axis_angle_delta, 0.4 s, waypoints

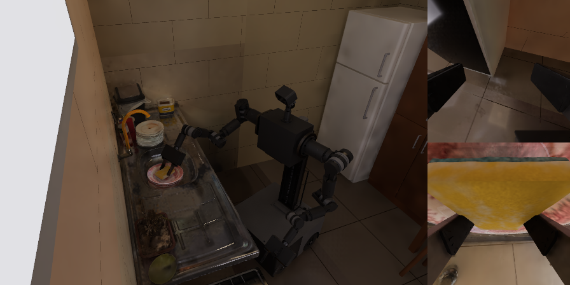R 760 -353 14, 64 12 -76, -15 99 3, 65. L 563 396 -286, 73 0 -68, 0 -100 0, 86. Base. Head -12 30. Camera 1355 922 1175, -50 -65 -56, -79 61 0

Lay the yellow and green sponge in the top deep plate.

right position: 0.1 0.1 -1.6; rotation: -0.75 0.48 0.45 0.3; gripper: 6.1
left rotation: 0.30 0.84 -0.45 0.1
base: 0.0 0.0 0.0
head: 0.0 -0.1
